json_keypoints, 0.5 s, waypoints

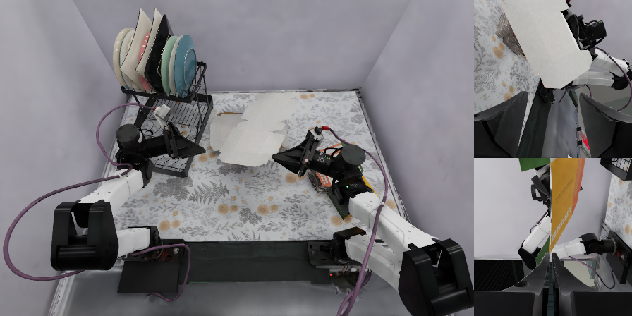R 215 -85 272, 42 91 3, -4 5 -100, 1. L 251 138 254, 28 -96 2, -48 -13 87, 59. Camera -140 6 849, 52 3 -86, 2 -100 -2
{"right": {"points": [165.6, -194.3, 268.4, 215.8, -85.8, 283.0, 214.9, -84.6, 261.6]}, "left": {"points": [217.6, 252.7, 252.0, 232.0, 132.5, 288.4, 270.2, 142.5, 219.5]}}

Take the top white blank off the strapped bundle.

{"right": {"points": [156.0, -211.6, 275.8, 188.5, -97.4, 296.0, 188.6, -95.6, 275.6]}, "left": {"points": [225.8, 248.1, 260.1, 232.3, 127.5, 296.9, 274.0, 135.1, 230.8]}}
